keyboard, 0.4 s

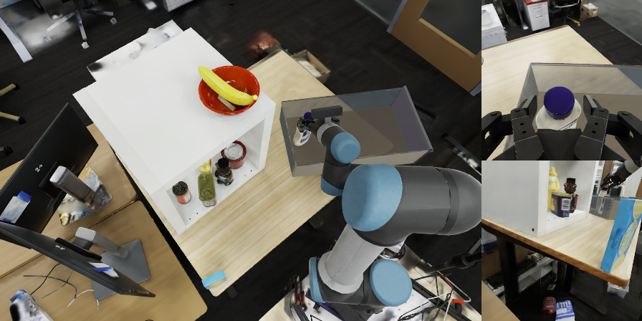R 251 931 638, -14 61 78, 98 0 18, 57. Camera 1106, 0 89 45, 100 0 0

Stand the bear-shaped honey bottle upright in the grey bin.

> a27 r22 s59 k1 q3
